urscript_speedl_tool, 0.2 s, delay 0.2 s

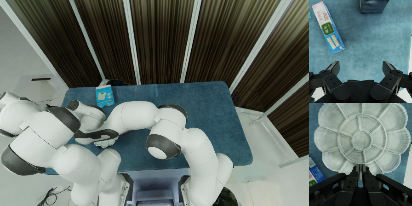R -386 949 401, 1 100 1, 5 1 -100, 4. L -629 908 432, 26 96 1, 13 -3 -99, 85. Camera 1119, -1 84 55, 100 2 0

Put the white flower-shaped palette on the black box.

speedl(in_tool([0.004, 0.000, 0.006, 0.00, 0.00, 0.00]), a=5) # right
rq_move(255) # right
speedl(in_tool([0.000, 0.000, 0.000, 0.00, 0.00, 0.00]), a=5) # left
rq_move(0) # left
